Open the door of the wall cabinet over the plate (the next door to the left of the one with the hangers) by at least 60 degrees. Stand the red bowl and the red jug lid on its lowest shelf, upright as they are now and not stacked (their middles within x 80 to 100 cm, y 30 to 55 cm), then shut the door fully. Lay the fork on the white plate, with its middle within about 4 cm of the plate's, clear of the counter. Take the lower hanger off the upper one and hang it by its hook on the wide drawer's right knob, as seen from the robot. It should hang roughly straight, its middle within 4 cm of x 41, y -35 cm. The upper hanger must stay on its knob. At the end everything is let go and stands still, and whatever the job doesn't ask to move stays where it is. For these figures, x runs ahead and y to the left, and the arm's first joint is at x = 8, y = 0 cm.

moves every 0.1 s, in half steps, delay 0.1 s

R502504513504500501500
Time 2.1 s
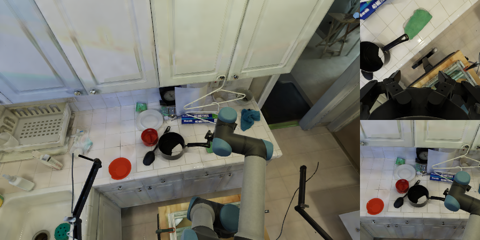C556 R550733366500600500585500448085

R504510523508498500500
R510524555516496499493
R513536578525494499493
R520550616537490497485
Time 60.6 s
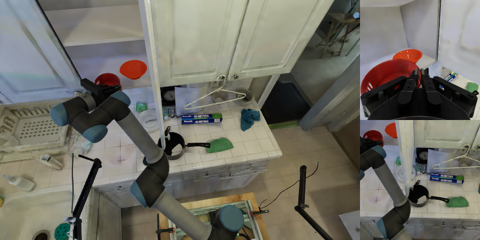C556 R426664414542536583586513450006

R466498579500482508494
R463502582503480507494
R465506587502478500494
R466510589501478496494
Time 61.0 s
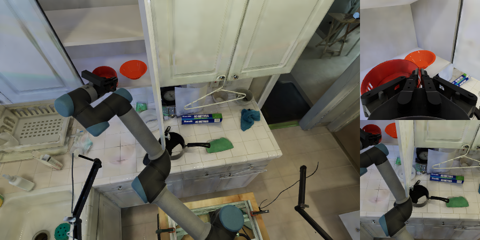C556 R421663427532536588590518460006

R474516591499476485494
R480516592498474479494
R489518575498478479494
R494524564498484481494
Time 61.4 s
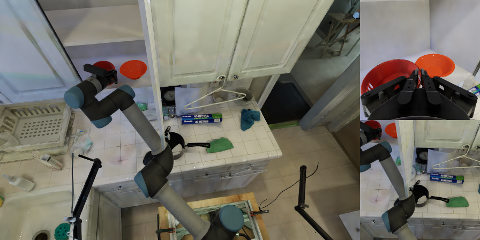C556 R416666444521534592597506475006

R499522538498492489494
R497524526499498494494
R498516512498500500522
R498512508500500500522
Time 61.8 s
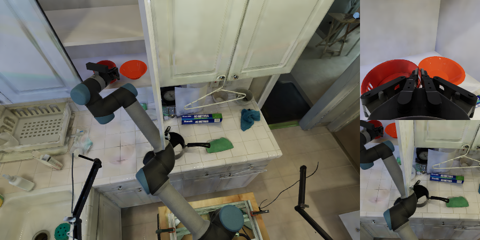C556 R416669448521533592597503477006

R499506504500500500522
R500504502500500500512
hold
hold
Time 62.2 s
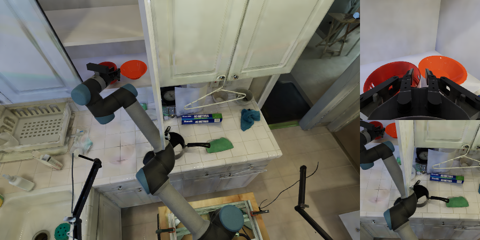C556 R416670448520534592597503477028

hold
hold
R498486491502500498500
R497476485506500499500
R497456465511500498500
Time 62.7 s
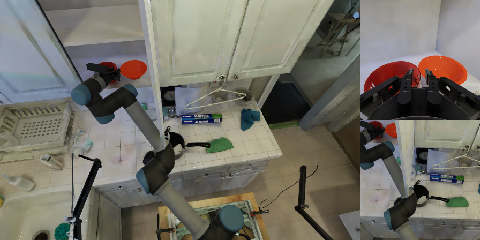C556 R416668447521532592597503477028

R500444449513500496500
R518438410508498491506
R538436381500494488506
R551444357495488485510
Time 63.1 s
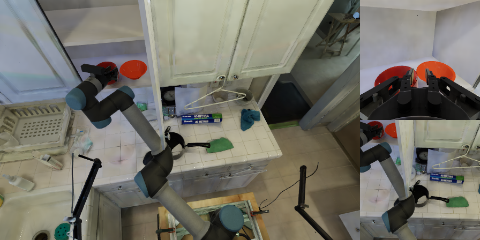C556 R419658434521527594598500478033

R547456354493484482505
R543470352496484481509
R540478351500486482505
R538486348503488484508
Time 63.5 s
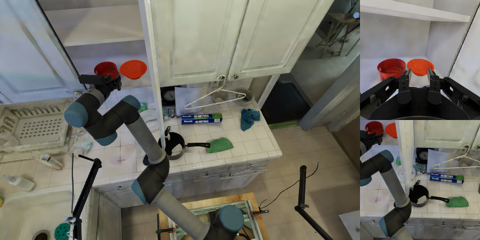C556 R428650407516527595599489487042

R538492348505486487500
R542496349506484489508
R545500352508482491505
R551504353509480496508
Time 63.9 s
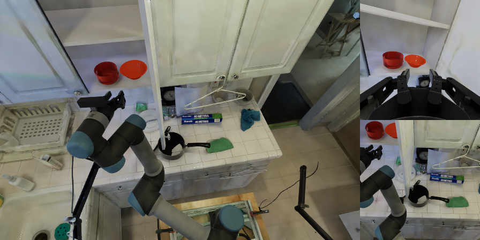C556 R436648381509523597598482495050

R555506354508476500500
R564510360507470507505
R572512363506464511500
R584518372507460518500
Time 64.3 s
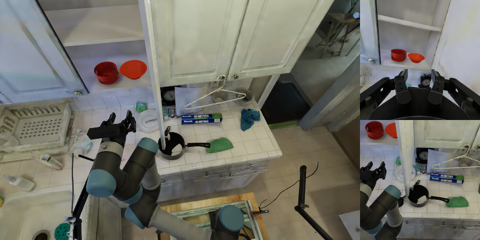C556 R448649355491518598598486512056

R591520377507458518500
R608524399510464520500
R619526413515470519500
R618526450515486515500
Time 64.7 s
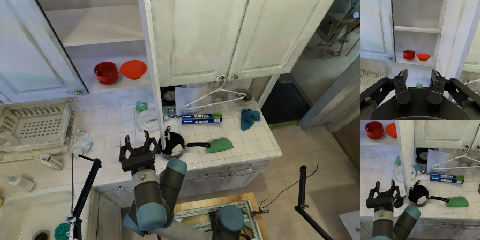C556 R471653334466507594594498534056

R609526475514498511500
R574520496509506506500
R553516500507504504500
R520508502
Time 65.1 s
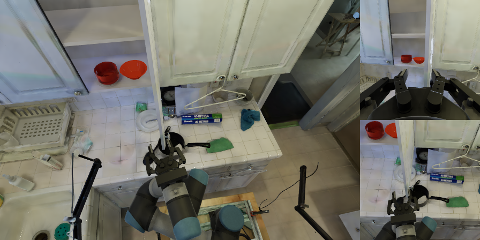C556 R484656332467500594594500533056

R508506502
hold
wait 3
R496502511
R495500524
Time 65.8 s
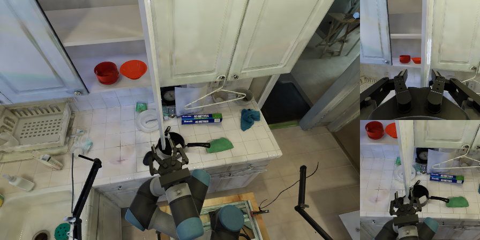C556 R485656333467499594594499533056

R492500549
R491500566
R485500566
R477500555500498500500
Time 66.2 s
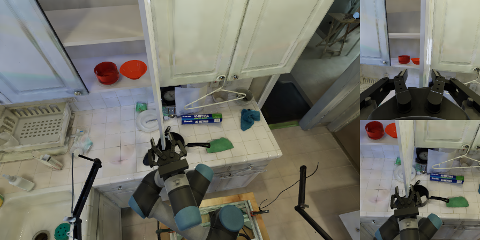C556 R483656343467499594594499533056

R462500527500494500500
R453500509500492500500
R442498495500490500500
R436498496498488500500
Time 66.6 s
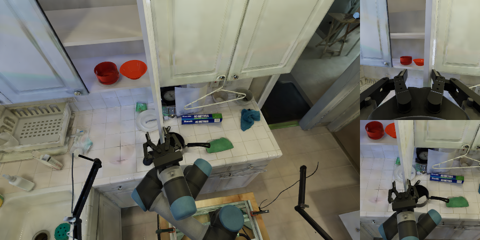C556 R474656345462499593593500538056

R419496496498480500500
R407498498498474500500
R385496504500468500500
R376496510500466498500
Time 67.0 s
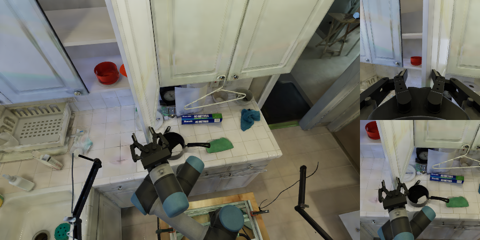C556 R460655345450499587587500550056

R369494523500466498500
R372494530500466498500
R375496543500470500500
R378496549500474500500
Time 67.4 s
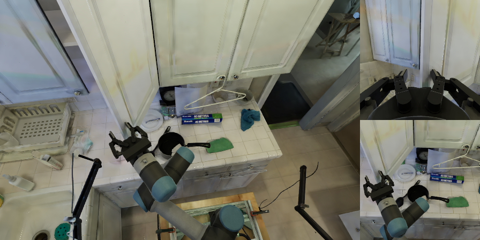C556 R437654349433499574574499567056

R382496560498478500500
R385496567498480500500
R393498577498486500500
R396500582500492500500
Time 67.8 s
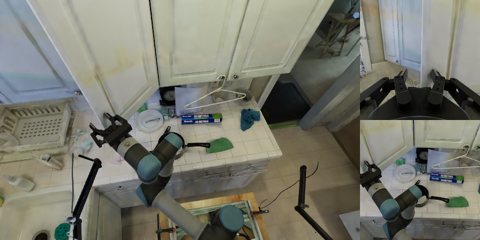C556 R417653360424499565565500576056

R403504589500500500500
R409506592500504500500
R418508596498506498500
R426508598498508498500
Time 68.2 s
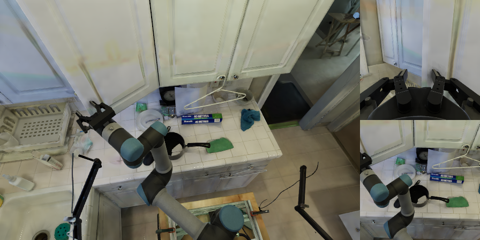C556 R400653376424499565565500576056

R437506594500508500500
R446502589500510500500
R458500581500510500500
R465498577500512500500
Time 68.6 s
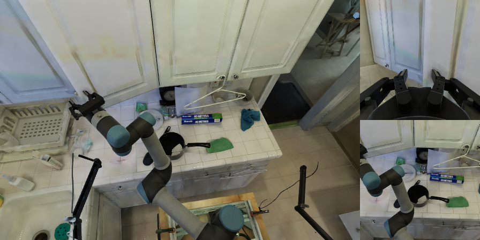C556 R389655392428500569569499572056

R473498566502512502500
R476496560500512500500
R484496552500510500500
R486496548500508500500
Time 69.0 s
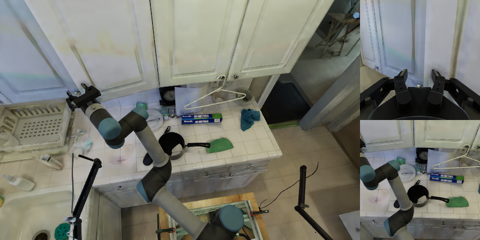C556 R384655403433500574574499567056

R490496541502506502500
R490494539500506500500
R495494534500506500500
R496494532500506500500
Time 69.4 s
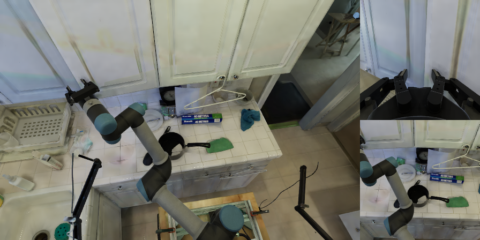C556 R381656409435500576576499565056

R499494528
R497494526500504502500
R500494522500504500500
R500494518
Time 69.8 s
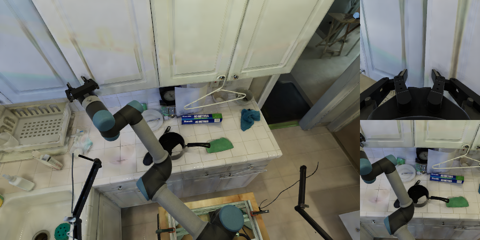C556 R380656414437500578578500563056

R501492516502504500500
R501492516
R501492516
R501494515500502500500
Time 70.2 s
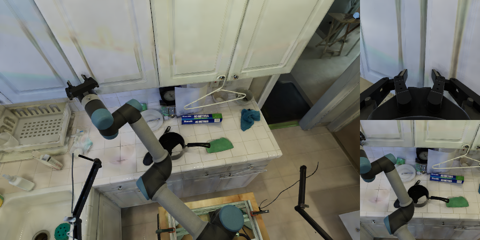C556 R380656417439500579579499561056

R502494509
R503494505
R502492500
R502492500
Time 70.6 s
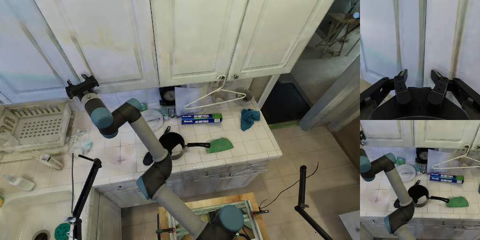C556 R380656418439500579579499561056

R502494500
R502496500
R502496500
hold
hold
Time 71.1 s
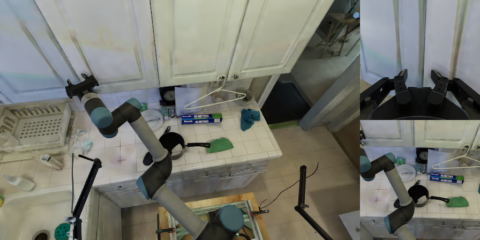C556 R380655418439500579579499561056

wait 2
R508500489
R513500476
R528502449
R535506427
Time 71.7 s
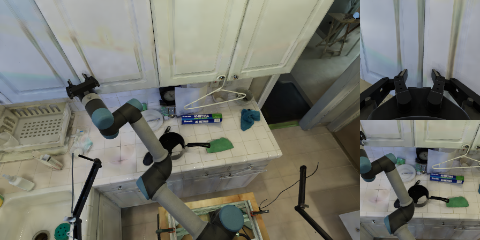C556 R382654414439499580580499561056

R532508431
R518510449
R505510476
R498510487
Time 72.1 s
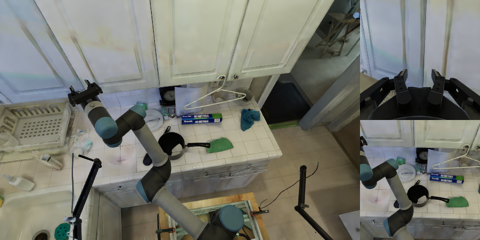C556 R388654404439499580580499561056

R493510496
R493510496
R494510497
R496508499
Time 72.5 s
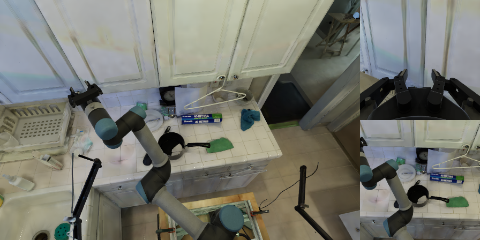C556 R388655404439500580580499561056

R498504500
hold
hold
hold
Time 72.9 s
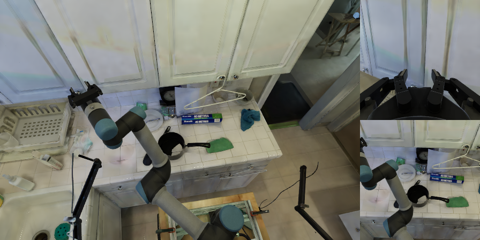C556 R387655404439500579579499561056

hold
hold
hold
hold
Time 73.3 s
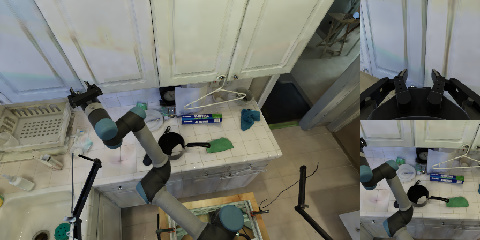C556 R387655404439500579579499561056

hold
hold
hold
hold
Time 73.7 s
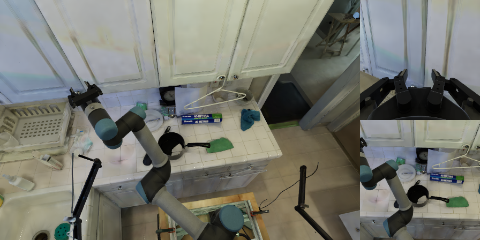C556 R387655404439500579579499561056

hold
hold
hold
hold
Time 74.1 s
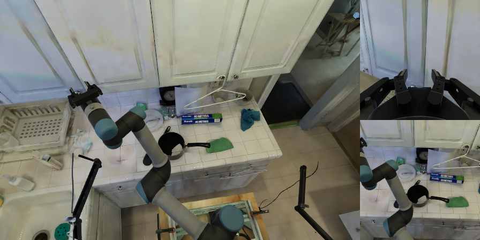C556 R387655404439500579579499561056

done
